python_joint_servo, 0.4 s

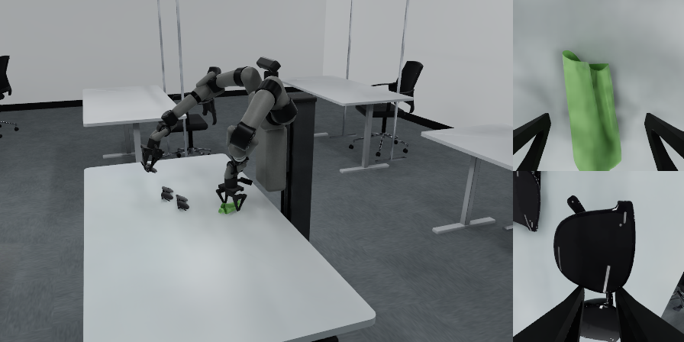R joints -63 63 -78 -86 -5 6 -40, 526 -343 123, 31 3 -95, 94 13 31, 29. L joints -59 31 -114 -124 -40 37 -56, 213 12 22, 0 0 -100, -42 91 0, 89. Torso joints 619. Base. Camera 680 1759 840, -30 -89 -34, -95 32 0
right.servo_j([-1.095, 1.096, -1.355, -1.498, -0.079, 0.113, -0.690])
right.gripper.move(0.029)
left.servo_j([-1.027, 0.550, -1.996, -2.156, -0.702, 0.641, -0.975])
left.gripper.move(0.089)
torso.move(0.619)
base.move(0.000, 0.000, 0.000)

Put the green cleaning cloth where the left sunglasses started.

right.gripper.move(0.024)
left.servo_j([-1.020, 0.548, -1.997, -2.151, -0.703, 0.641, -0.973])
left.gripper.move(0.079)
